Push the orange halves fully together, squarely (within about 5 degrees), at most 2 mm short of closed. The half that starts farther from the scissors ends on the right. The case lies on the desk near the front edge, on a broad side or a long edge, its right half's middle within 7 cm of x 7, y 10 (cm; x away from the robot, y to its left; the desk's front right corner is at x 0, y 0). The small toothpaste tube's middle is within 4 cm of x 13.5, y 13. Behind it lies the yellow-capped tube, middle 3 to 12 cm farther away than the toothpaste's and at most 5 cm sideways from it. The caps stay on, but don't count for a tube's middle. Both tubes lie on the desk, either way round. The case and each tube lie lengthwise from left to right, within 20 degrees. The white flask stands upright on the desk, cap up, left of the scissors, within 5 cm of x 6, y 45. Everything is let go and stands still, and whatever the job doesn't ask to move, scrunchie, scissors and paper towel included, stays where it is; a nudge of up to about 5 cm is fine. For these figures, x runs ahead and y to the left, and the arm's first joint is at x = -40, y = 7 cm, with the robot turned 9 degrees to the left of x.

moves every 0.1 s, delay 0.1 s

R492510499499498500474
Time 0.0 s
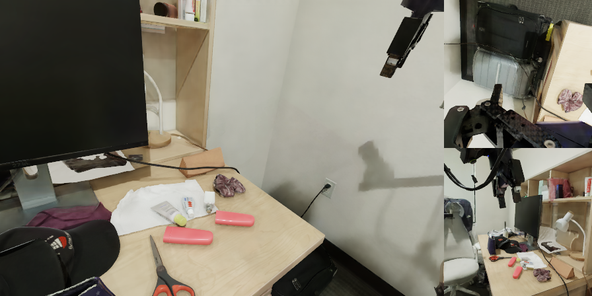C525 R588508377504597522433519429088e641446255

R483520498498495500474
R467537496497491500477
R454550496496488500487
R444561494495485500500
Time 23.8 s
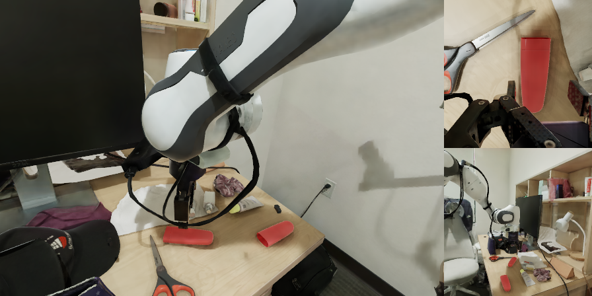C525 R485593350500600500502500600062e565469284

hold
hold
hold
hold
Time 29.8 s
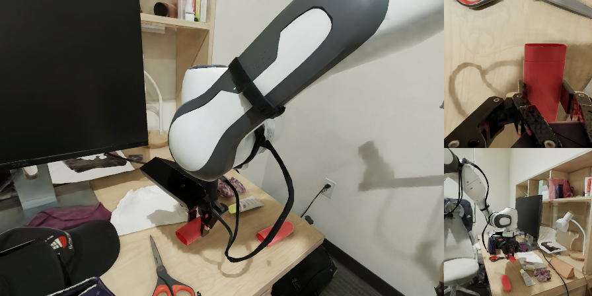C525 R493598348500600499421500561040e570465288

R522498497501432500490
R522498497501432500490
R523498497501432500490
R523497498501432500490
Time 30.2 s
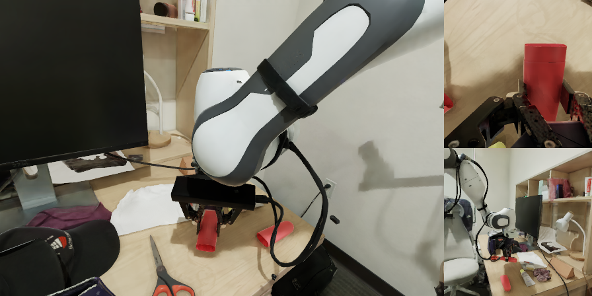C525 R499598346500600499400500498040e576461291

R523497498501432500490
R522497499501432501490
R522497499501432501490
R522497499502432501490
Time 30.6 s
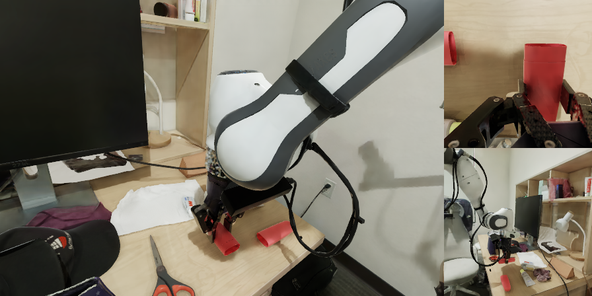C525 R505598344500600498422499437040e581458293

R522497500502432502490
R521497499502432502490
R521497500502432502490
R521497500502433503490
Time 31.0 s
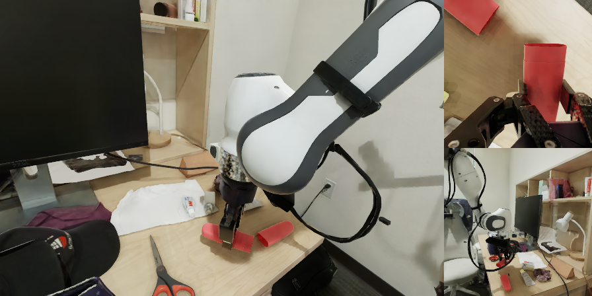C525 R511599342499600498478498402040e586456295

R521497500501433503490
R519498501501437503490
R517499502502441503490
R513505503502452503490
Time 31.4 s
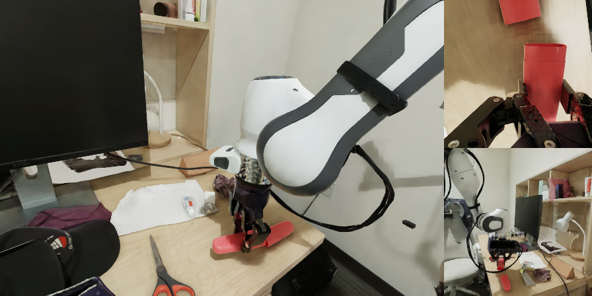C525 R518599340498600496541497409040e590454296

R510512503502461502490
R505518504502474501490
R501523505502484501490
R497522506502491501490
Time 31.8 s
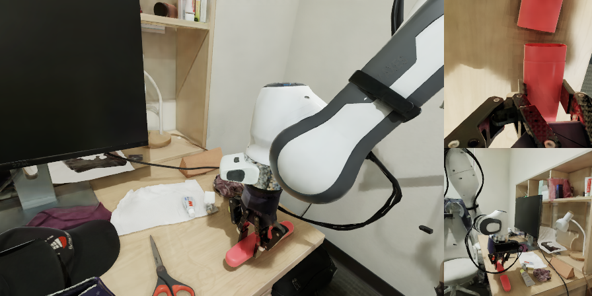C525 R522602339498600495569498428040e592454297

R495520507501494501490
R494514508501495501490
R494508509501496501490
R493504510501496501490
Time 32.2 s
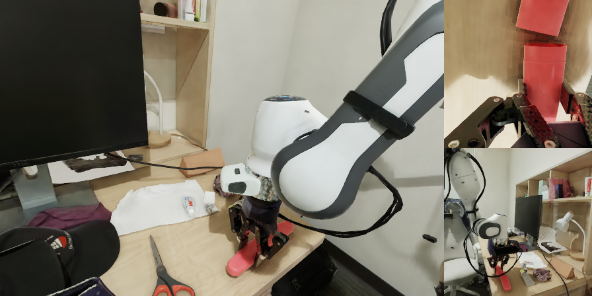C525 R523607338498600495572498430040e590456300

R493503510501496501490
R493502510501496501490
R493502510501496501490
R493503508501497500490
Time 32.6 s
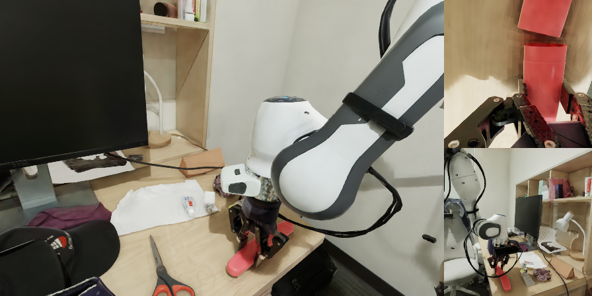C525 R522607339497600496573499431040e590456300

R495503506
R496503503
R498502500
hold
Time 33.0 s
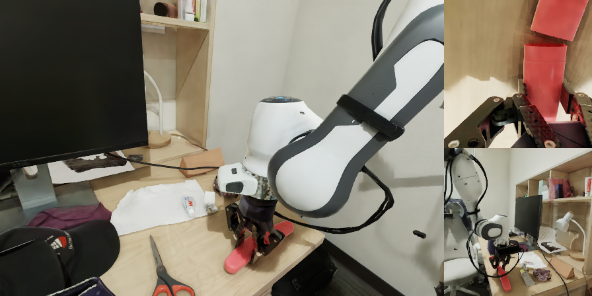C525 R521608341497600496574500433040e589457302

hold
R501498499
R501498499
R501498500
R501498499
R501498499
R501498499
R501498499
R504500502
R507501505
R509501506
R511501507
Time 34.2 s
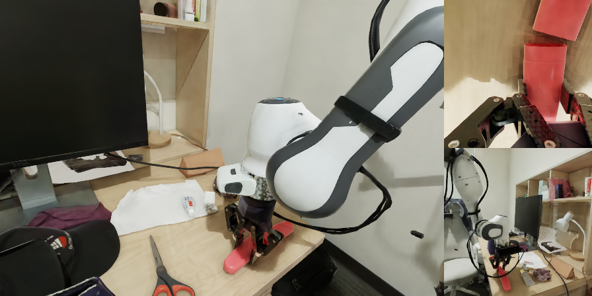C525 R521608341497600496574500433040e589457302

R511501505
R510501503
R510501500
R509501498500500500490
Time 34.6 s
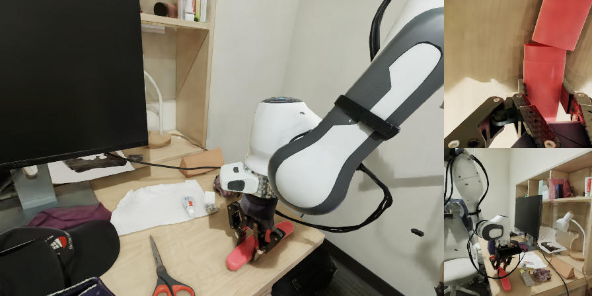C525 R522608343497600496573500432040e589457303

R509501497500502500490
R510501496500504500490
R509501497500507500490
R508501498500509501490
R507501500500510501490
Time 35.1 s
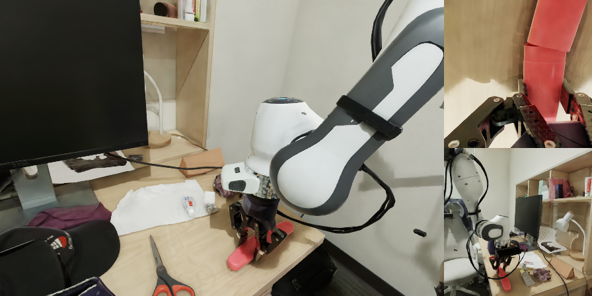C525 R523608343498600496571499430040e590457303

R506501501500511501490
R507501502500510501490
R507500503500509501490
R508500503500507501490
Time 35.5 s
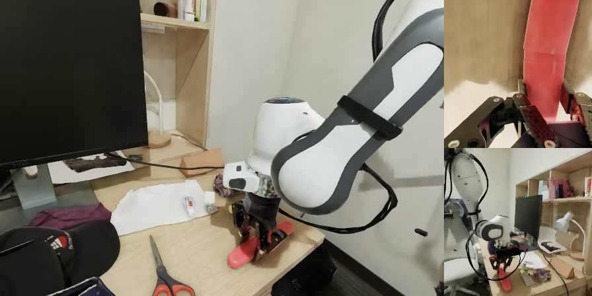C525 R524608344498600497565499424040e590457303

R508500504500506501490
R509500503500505501490
R509500503500505502490
R507500501500504502490
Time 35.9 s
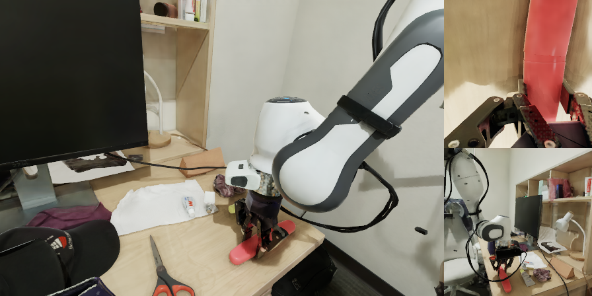C525 R525608345498600497562499422040e590457303

R506500499500503502490
R505500498
R504500498
R504500498
R504500498
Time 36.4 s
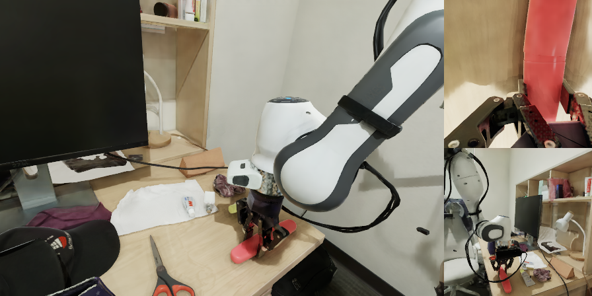C525 R526608346497600497561499421040e590457303

R504500498
R503500498
R502500499
hold
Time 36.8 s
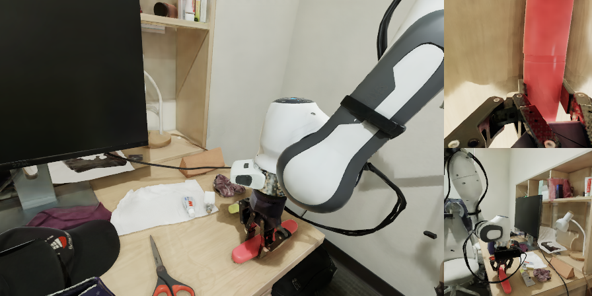C525 R527608346496600497559500419040e591456302

hold
hold
hold
hold
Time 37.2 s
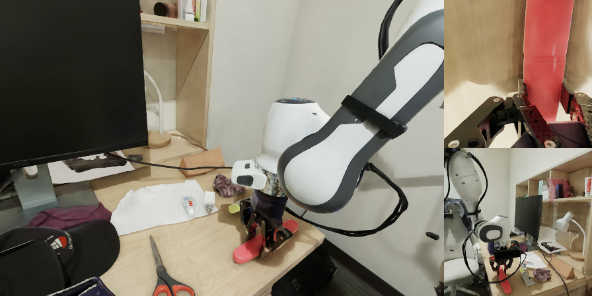C525 R527608345496600497560500420040e591456302

hold
hold
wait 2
R499500500500500500522
R499500501500500500522
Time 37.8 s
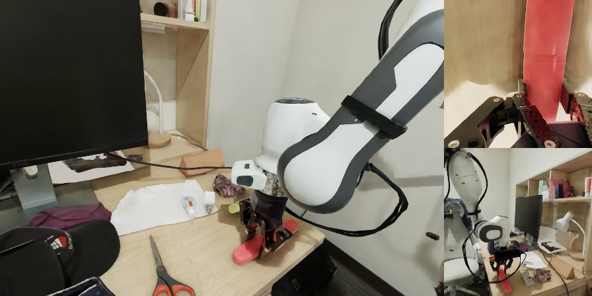C525 R527608345496600497560500420040e591456302

R499500501500500500522
R499500501500500500514
R499500501500500500505
hold
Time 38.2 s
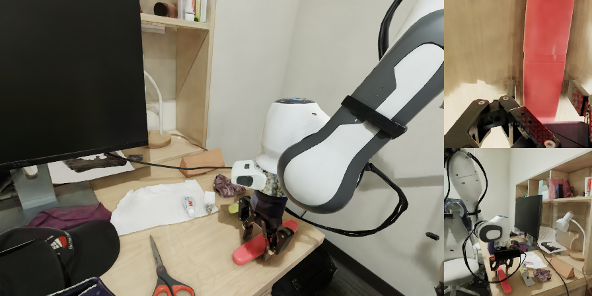C525 R527608345496600497560500420062e591456302

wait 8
R510502507501501498500
R520502514502502497500
R526503517502502496500
R529503518502502496500
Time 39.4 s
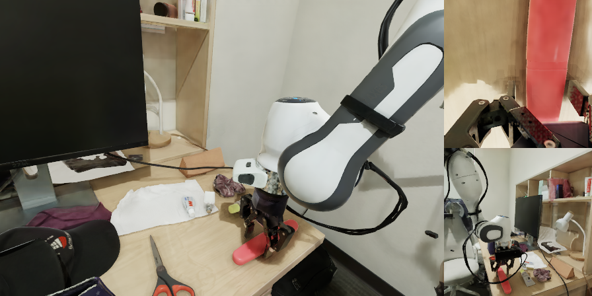C525 R529608348497600498559500419062e591456302

R522502510502500496500
R515501504501499497500
R509500499
R507500497
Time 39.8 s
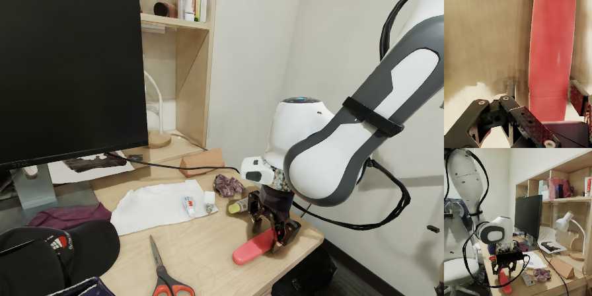C525 R534609352499600499557500418062e592456303

R506500497
R506500497
R506500498
R505499499
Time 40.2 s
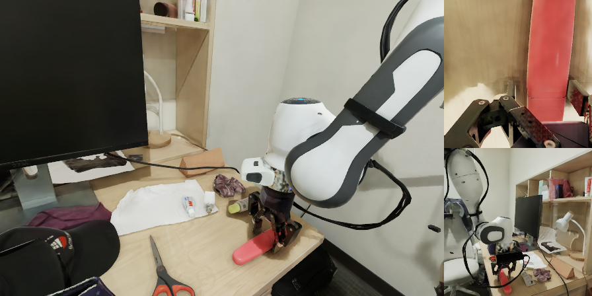C525 R534609352499600500558500419062e592456303

R503498500
R502498500
R501497499
R501498499
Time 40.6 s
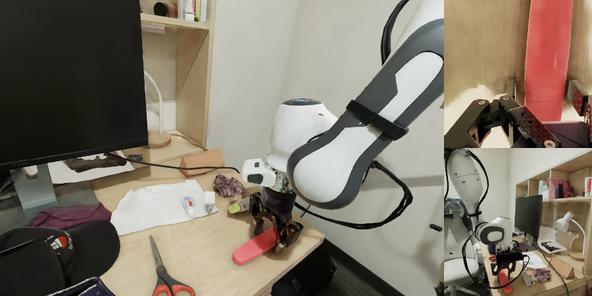C525 R535609352500600500558500419062e592456303

R500498499
hold
hold
hold
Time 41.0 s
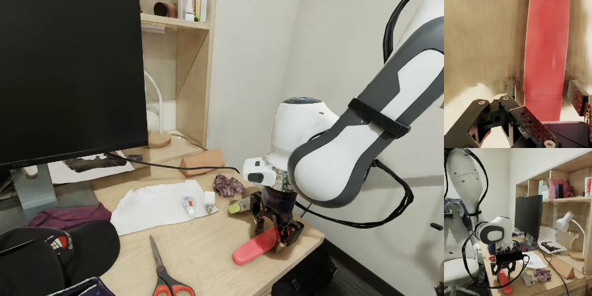C525 R536609352500600500558500418062e592456303

hold
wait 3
R500500500500500500460
R500500500500500500460
R500501500500500500460
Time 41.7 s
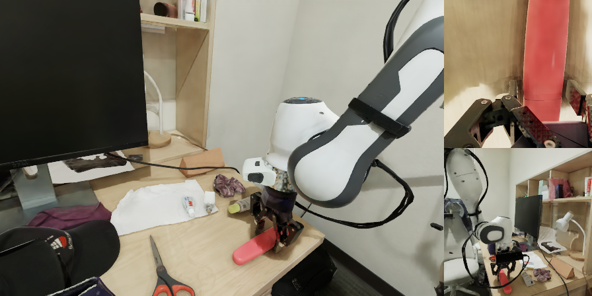C525 R536609352500600500558500419053e592456303

R500500500500500500460
R500501500500500500460
R500501500500500500460
R500501500500500500460
